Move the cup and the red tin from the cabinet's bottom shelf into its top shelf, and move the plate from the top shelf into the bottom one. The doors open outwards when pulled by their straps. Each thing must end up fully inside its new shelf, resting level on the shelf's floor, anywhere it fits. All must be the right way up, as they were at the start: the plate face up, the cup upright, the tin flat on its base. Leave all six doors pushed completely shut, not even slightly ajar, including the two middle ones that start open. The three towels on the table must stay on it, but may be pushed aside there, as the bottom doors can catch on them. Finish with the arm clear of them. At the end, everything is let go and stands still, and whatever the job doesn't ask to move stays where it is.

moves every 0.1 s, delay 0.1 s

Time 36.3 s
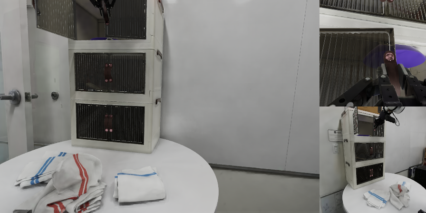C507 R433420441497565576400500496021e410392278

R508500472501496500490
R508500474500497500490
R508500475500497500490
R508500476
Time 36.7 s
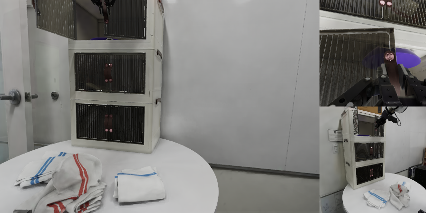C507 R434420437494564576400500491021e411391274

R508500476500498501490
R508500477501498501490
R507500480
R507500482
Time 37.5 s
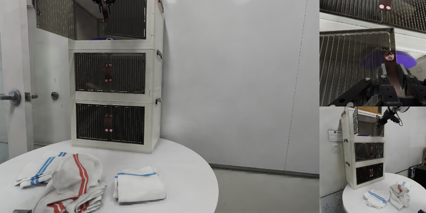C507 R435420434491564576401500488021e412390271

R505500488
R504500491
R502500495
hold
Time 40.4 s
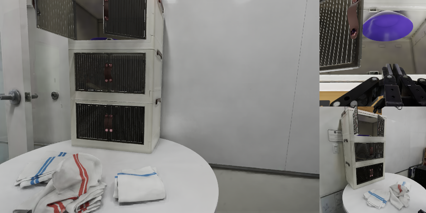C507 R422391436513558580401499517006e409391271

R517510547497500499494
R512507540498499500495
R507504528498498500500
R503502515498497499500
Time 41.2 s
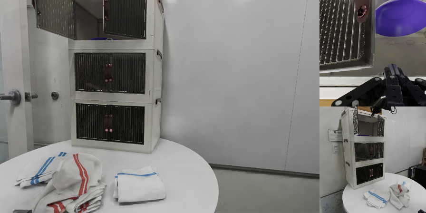C507 R432393448516558580402499520000e410395285

R525512481497496499500
R518513468497497500500
R514512455497498500500
R508510451498499500500
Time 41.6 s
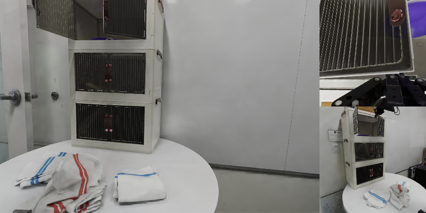C507 R440395445517559579402499522000e411394282

R510509446498500500500
R515510444498501499500
R518511447498502499500
R525512449498503499500
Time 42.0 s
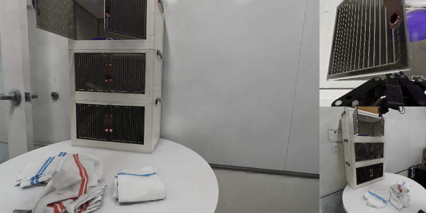C507 R445394433519560578403499524000e412391272

R529513452498504499500
R533513454498505499500
R524512464498504499500
R525511467498504499500
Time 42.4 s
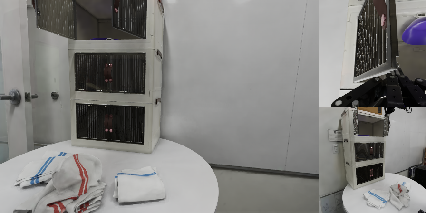C507 R455394423523560576405499530000e412389264

R529511470498505499500
R534510471498505499500
R529510474499504499500
R526509478499504499500
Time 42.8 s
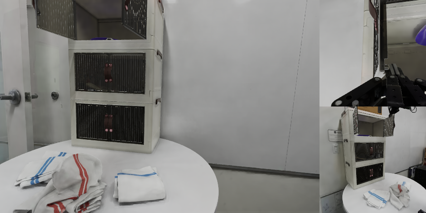C507 R464395417528561574407499536000e413389260

R521509482499503499500
R519509485499503499500
R517509487
R515508488499502499500
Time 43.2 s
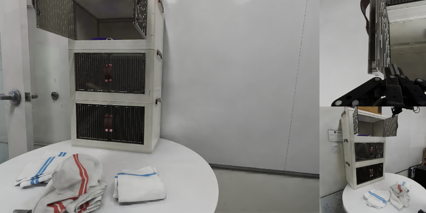C507 R471395414531561573408499540000e413389259

R512508490
R510508491
R509508492499501499500
R509508492
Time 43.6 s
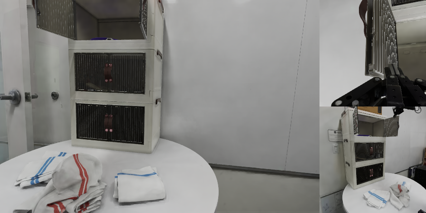C507 R475395413533561572409498542000e414389259

R510507493
R507507494
R505507495
R502507496
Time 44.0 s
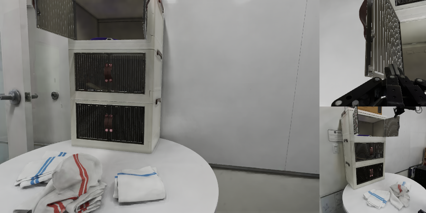C507 R477395412534561572410498544000e414389259

R501507497
R500507497
R500507497
R500507497
R499505497
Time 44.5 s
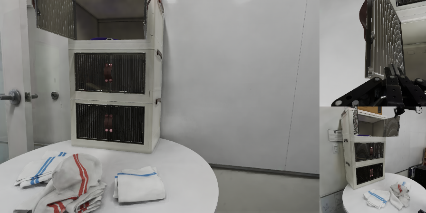C507 R478396412534561572410498544000e414389259

R498503497
R497501497
R497499498
R497499498
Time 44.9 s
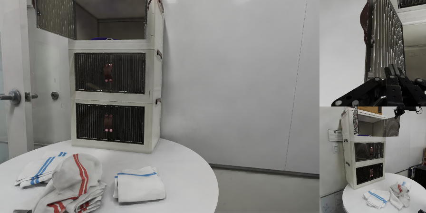C507 R478397411534561572410500543000e414389259

R498499498
hold
hold
hold
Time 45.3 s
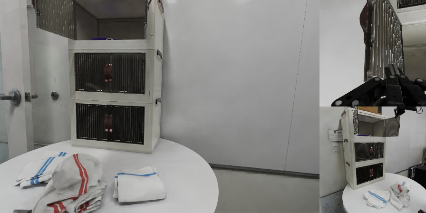C507 R477397411534561572409500542000e413389258

hold
hold
hold
hold
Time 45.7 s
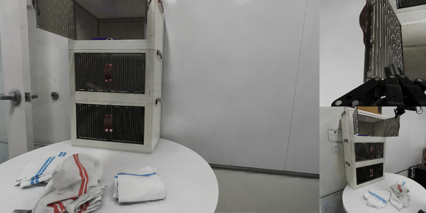C507 R477397411533561572409500542000e413389258

R489509505498498500518
R478518510497495501518
R467525514497493501515
R472522513498494501506
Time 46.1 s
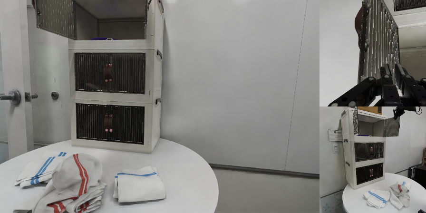C507 R473401412530563572408500539019e413389258

R471523514498494501517
R470525514498493501517
R467529516498492501514
R473523514499494500500
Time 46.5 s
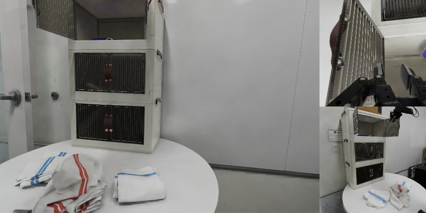C507 R464408415525565572406500533036e412389259

R475526514499495500509
R476530514499495500509
R474536515498495500506
R479529513499496500500
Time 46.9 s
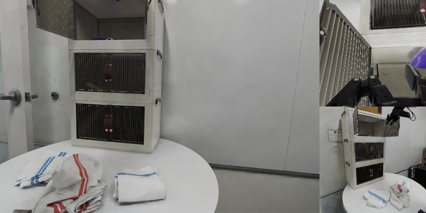C507 R457417418521567572404500528045e412389260

R481532512499497500500
R483535511499497501500
R482540511
R485532509
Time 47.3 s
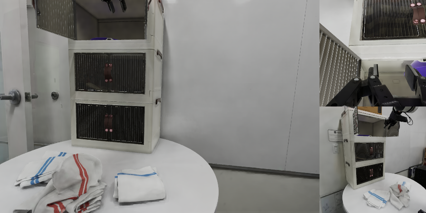C507 R452427421519568571403500525045e412389262

R485534509500498500500
R485536509
R483541510500498500500
R486534509
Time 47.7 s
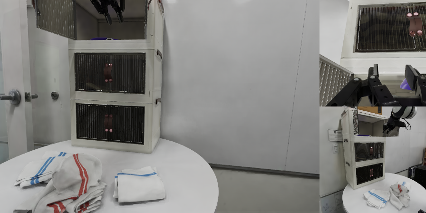C507 R449438422517569570403501524045e412389264

R485535510
R485536510500499501500
R483541510
R485533509
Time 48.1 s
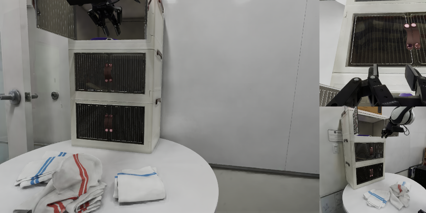C507 R445450423516569570402501522045e412390267

R484535510500500501500
R483536510500500502500
R481541511
R484533510500500501500
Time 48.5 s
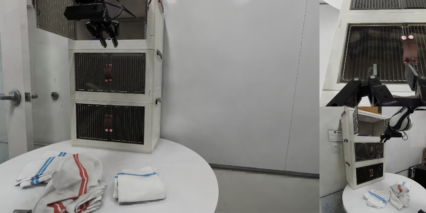C507 R442461425515570569402501521045e412391272

R484535511
R483537511500500501500
R482541512
R484533510500499501500
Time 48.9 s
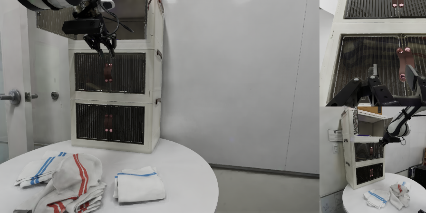C507 R439472426515571569402500520045e411392277

R484535511
R483536511500499501500
R483541512
R485534511
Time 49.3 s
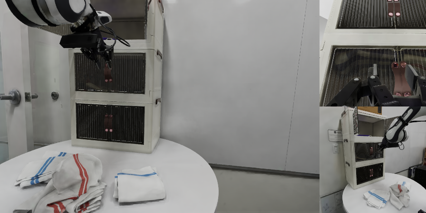C507 R435483428513572568402501519045e411394283

R484536511500500501500
R482537512
R481541512500499501500
R484533511
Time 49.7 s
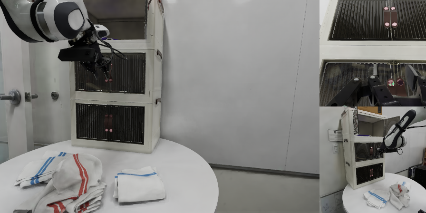C507 R432495429513573568402500518045e411398290

R485535512
R484537513500500501500
R481541514
R483533514
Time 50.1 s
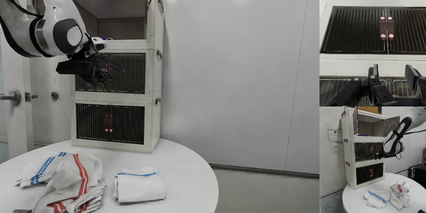C507 R429506430512574567401500517045e410401297

R484534517
R486536519501503500500
R486540521501505500500
R487533520501505500500
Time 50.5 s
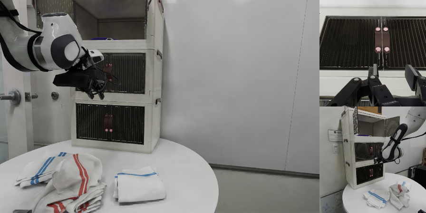C507 R426517430512575565402500519045e407407304

R487534523502508499500
R489536524503512499500
R489539526503514499500
R488543529504518498500
